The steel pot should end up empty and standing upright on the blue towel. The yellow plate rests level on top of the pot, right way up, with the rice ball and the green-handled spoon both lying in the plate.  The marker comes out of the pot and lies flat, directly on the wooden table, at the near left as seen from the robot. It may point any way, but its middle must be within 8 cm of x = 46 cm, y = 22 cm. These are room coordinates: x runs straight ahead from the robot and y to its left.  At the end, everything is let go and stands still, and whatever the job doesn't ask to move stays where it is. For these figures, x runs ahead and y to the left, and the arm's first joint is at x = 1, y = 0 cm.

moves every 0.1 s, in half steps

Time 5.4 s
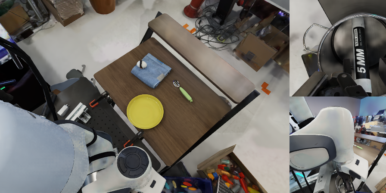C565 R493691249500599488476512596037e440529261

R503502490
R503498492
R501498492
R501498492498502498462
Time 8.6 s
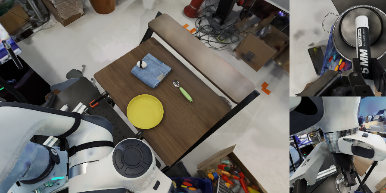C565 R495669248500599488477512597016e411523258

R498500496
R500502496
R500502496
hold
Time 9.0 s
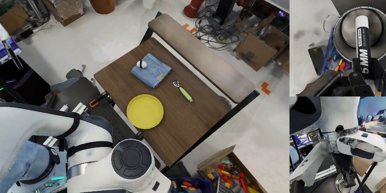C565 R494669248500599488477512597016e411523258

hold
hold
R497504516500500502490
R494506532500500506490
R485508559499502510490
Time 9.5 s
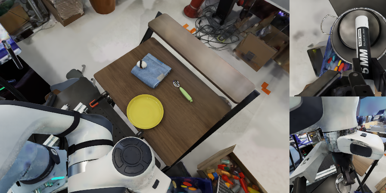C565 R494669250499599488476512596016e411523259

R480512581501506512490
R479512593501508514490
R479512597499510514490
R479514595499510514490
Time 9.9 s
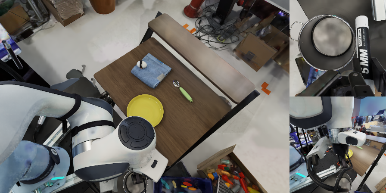C565 R489670263492599489477509597016e412523260

R483514595497510516490
R493512570497510512490
R495514570497510512490
R492516576497510514490
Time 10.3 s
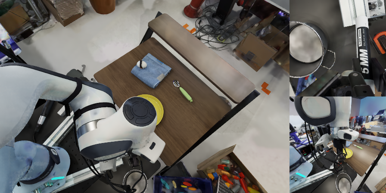C565 R486671275486599490478507597016e413523262

R489518587497510516490
R495516570495510514490
R494518574495510514490
R492520578495510514490
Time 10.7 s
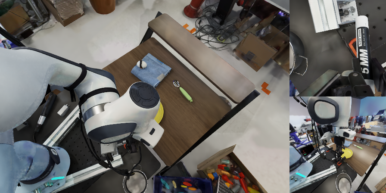C565 R482672285480597491480505598016e417523265

R489520589495510516490
R494518572495510514490
R492520576495510514490
R492520580495510514490
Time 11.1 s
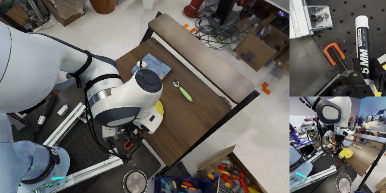C565 R479673297474596492481503598016e422524269

R487522591495512516490
R492520574495510514490
R492520576495510514490
R490522579495510514490
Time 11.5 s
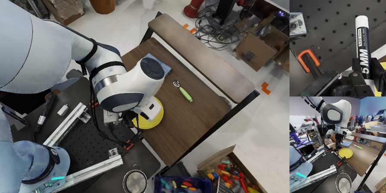C565 R476674308467594493483501599016e426525274

R487522591493512515490
R492522574493510513490
R490524577493510513490
R490524581493510513490
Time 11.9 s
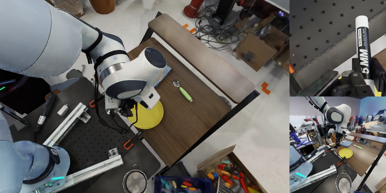C565 R473675319462592494485500599016e430527279

R485526591493512515490
R490524573493510513490
R490526577493510513490
R490526581493510515490
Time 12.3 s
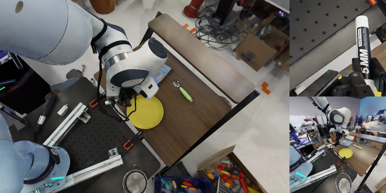C565 R470676330456590495486499599016e435530284

R485526591493512515490
R490526573493510513490
R488528575491510513490
R488528581491512513490
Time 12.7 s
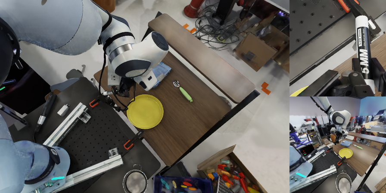C565 R467677341450587496488498599016e439533289

R485530593491512515490
R490528573491510513490
R488532575491510513490
R488536579491512515490
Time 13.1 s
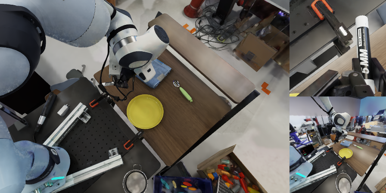C565 R464678352445583498491497600016e443537294

R483536591491512515490
R488536571491510513490
R488548571491510513490
R488558573491512517490
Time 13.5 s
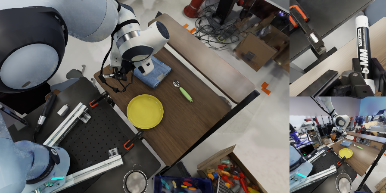C565 R461680363439580500493495600016e448542299

R486568581490512519490
R491562564489510515490
R494580554489508511490
R494592546489508507490
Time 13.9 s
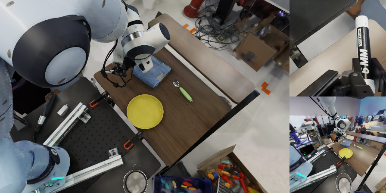C565 R459686372434575501495494600016e453550305

R495598542490508505490
R498584532488508503490
R502584524490508501490
R505580518490508499490
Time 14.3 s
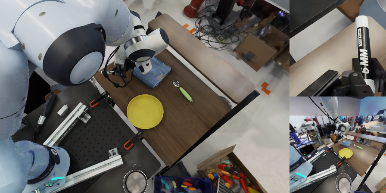C565 R458694376431573501496495600016e457557309

R507578515490508497490
R507570511490508497490
R505566508490506497490
R506562506490506497490
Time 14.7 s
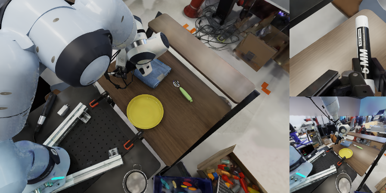C565 R458699377431572501497495600016e459561311

R506560506490506495490
R506556504492506495490
R506556502492506495490
R506556502492504495490
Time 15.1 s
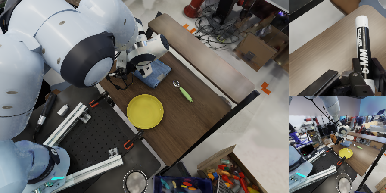C565 R458702377430572501497496600016e460563312

R506552502492504495490
R504550500492504495490
R504550500492504495490
R504546500492504495490
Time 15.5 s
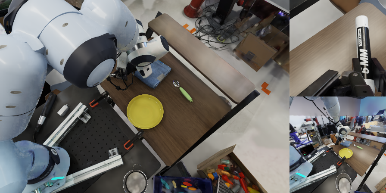C565 R458703377430572501497496600016e460565312

R504544500492504495490
R504542500492504495521
R504540500492504493521
R504540498492504493521
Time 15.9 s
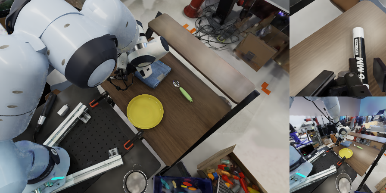C565 R458705378431572501498496600028e461566313

R504536498492504495513
R504526496492502497500
R506514498494502498500
R506504498
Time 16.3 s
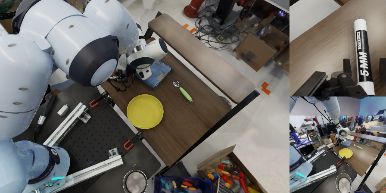C565 R458709378431573500499499600037e461568315

R504498498
R502496496
R500496494
R500496494
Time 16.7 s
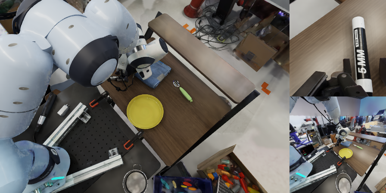C565 R459709378432573501500499600037e461569315

R498496494
R498496494
R498496494
R498496494
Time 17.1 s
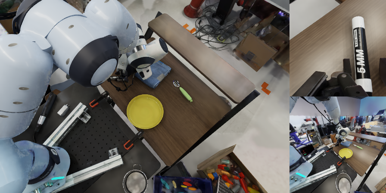C565 R459709378432573500500499600037e461568315

R498496496
R498496496
R498494496
R498494498
R498494498
R496496496
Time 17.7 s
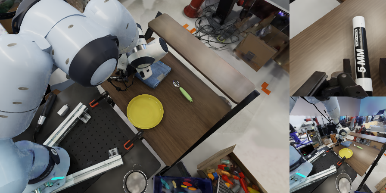C565 R459709378432573500499499600037e461568315

R496498496
R498498498
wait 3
R500484500500502498500
R500470500498504498500
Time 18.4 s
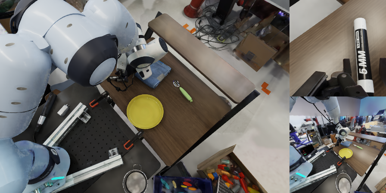C565 R459708377432574500499500600037e460567314

R513440509495514490528
R525416518491522483528
R536418525490530475526
R544430529488536471516
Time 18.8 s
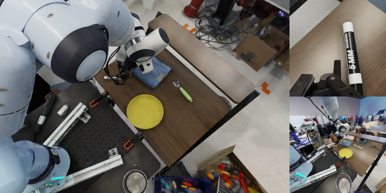C565 R463698380438579503510504599062e456559312

R550452532486538469507
R555468536486540469500
R565480543486540469500
R573486548486540469500
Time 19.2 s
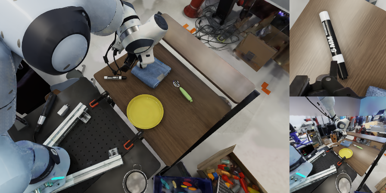C565 R472691386453588508531508595065e450553312

R578492550486540469500
R580494554486540469500
R582494556486538469500
R582496558484538469500
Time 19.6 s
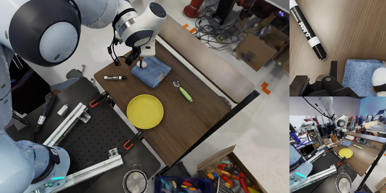C565 R482688392469595509551509585065e445552314

R584498561485538467500
R582504560486536469500
R562512551490526477500
R557520546491522481500
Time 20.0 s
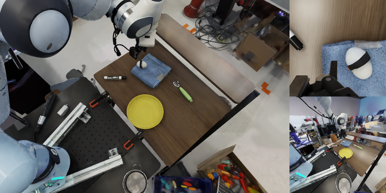C565 R491685397484598506566506575065e441553318

R555522542491520481500
R555522540493520481500
R547522540493516483500
R541522537495512488500
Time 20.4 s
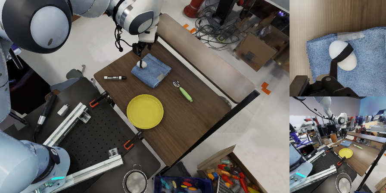C565 R497684401492600504574504567065e440555321

R536522533495510490500
R534522531495508490500
R530522526495506492500
R526520526495506492500
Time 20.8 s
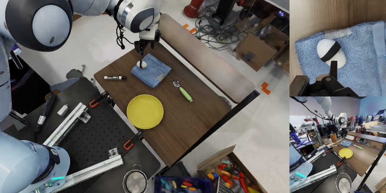C565 R500684403497600503578501563065e439557323

R522520526494504494500
R518520521494502496500
R515520519496502496500
R513520515
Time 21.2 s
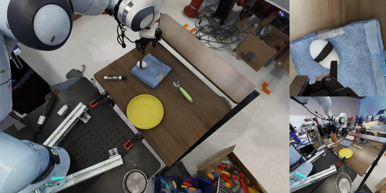C565 R502684404499600502580499560065e439559324

R509520513
R509520513
R507520513
R507520515
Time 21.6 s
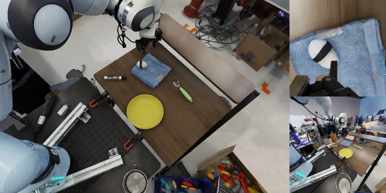C565 R503685405500600502580499560065e439559325

R505520512
R505514508
R504506504
hold
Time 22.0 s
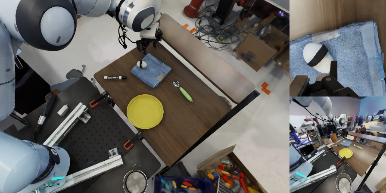C565 R503687406500600501579499561065e439562327

R500496500
R498494498
R496496498
R496498496
R496498496
R496498496
R496498496
R496498496
R496498496
R496498496
R496498496
R496498498
R496496498
R498496498
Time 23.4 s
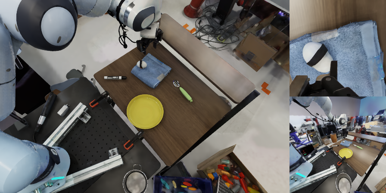C565 R503687406500600500579500561065e439562327

R498496500
hold
hold
hold
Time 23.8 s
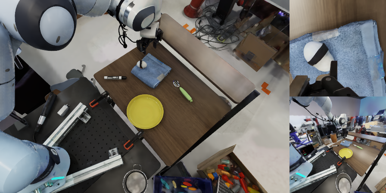C565 R503687406500600500579500561065e439562326

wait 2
R496502498500494500500
R492502493500488500500
R483504483500474500500
R476506474500460500500
R470506468502450500500
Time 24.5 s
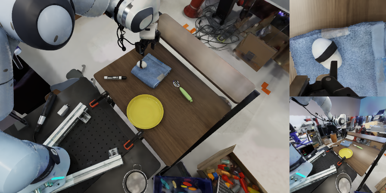C565 R500688403499600499572502569065e438560325

R471506464504444498500
R471506462504442498500
R473506460504442498500
R475514464504446500500
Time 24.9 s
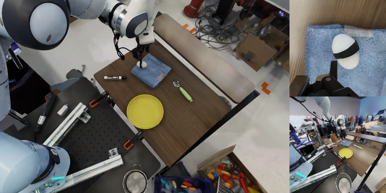C565 R495689398499600498551502586065e438556323

R479522466504450500500
R488542477504464498500
R495558484504478498500
R502560494504486498500
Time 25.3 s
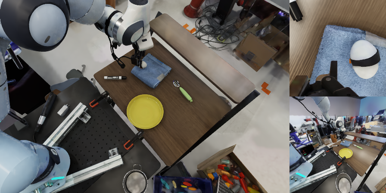C565 R491694393498600498538502593065e438555321

R510560503504490496500
R515552507504494496500
R517546511504494496500
R519536512504494498500
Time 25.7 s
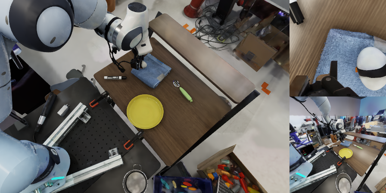C565 R490700392499600499536502593065e439557323

R519530514504496498500
R521522514504496498500
R521520516504496498500
R519518517504496498460
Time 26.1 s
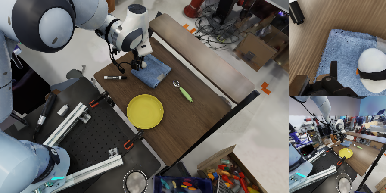C565 R490701392498600498536502593064e440558323

R519518517504496498460
R519518517504496498460
R519518517504496498460
R517516515504496498460
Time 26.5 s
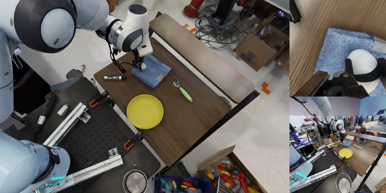C565 R491702392499600499535501594031e440559323

R513514511502498498466
R507510509502498500471
R502506504500500500471
R500504502500500500471
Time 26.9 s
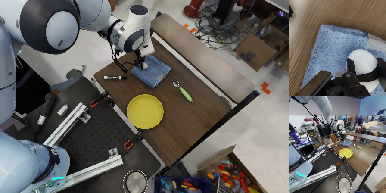C565 R493702394500600500534500594029e441560324

R498504498
R496504498
R496504498
R496504498
R496494498
R496482498
R496462498
R496442498
R496434496
R495428492
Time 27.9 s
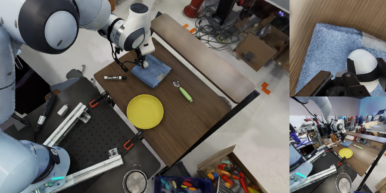C565 R494700396500600502534498594029e441559324

R491438487
R489450483
R490460479
R488466477
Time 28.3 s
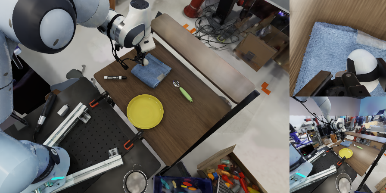C565 R494696396500600502534499594029e440557322

R489470481
R491476485
R495486490
R498496494
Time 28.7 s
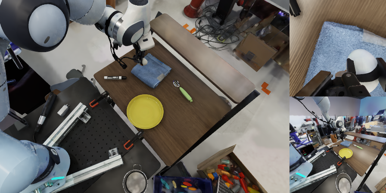C565 R492693394499600500534500594029e438554321

hold
R504506502
R504504504
R506504504
R506504506
R506504506
R504504506
R506504506
R504504506
R506504506
R504504504
